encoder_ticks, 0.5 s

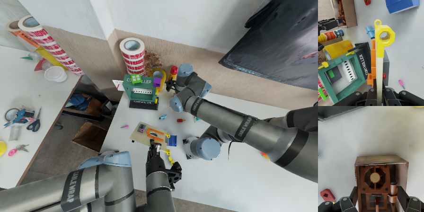R joints -58 -84 -130 -63 85 -28, 377 -248 91, -5 -13 -99, 87 -49 2, 71. L joints -176 -66 -133 -68 136 29, 81 1 245, 72 1 -69, -64 41 -66, 8. Camera 69 6 762, 37 -13 -92, -15 -99 7
1393,1092,570,1331,3020,1726,71,43,1301,533,1278,3596,2378,8

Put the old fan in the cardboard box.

1391,1118,597,1279,3019,1724,72,43,1301,533,1278,3596,2378,0
